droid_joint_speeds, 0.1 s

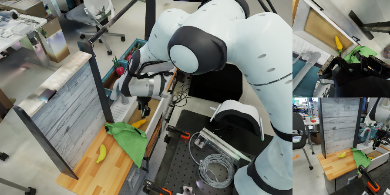R joints -7 49 -12 -112 47 156 -101, 539 -196 89, 8 13 -99, -68 73 4, 57. Camera 245 361 914, 29 -60 -74, -90 -43 0

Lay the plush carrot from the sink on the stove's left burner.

[-0.02, 0.25, 0.00, 0.27, 0.00, -0.02, -0.01, 0.32]
